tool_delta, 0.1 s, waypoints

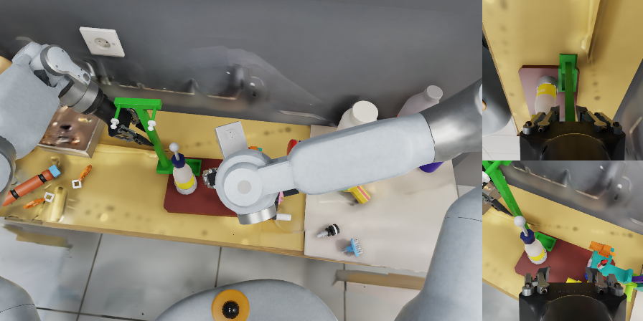R -36 758 368, -17 87 47, 95 1 32, 60. L -226 823 489, 56 83 -5, 7 1 100, 28. Camera 991, 0 89 46, 100 0 0

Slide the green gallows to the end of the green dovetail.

R500500500499500500501 L504502484499499500501
